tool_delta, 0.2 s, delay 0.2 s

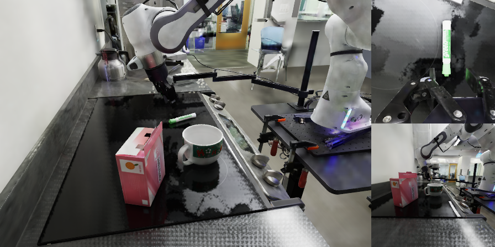R -60 357 812, 29 94 17, 52 -1 -86, 53. Camera 446, 0 48 88, 100 0 0

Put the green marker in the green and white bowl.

R493493516501505501501
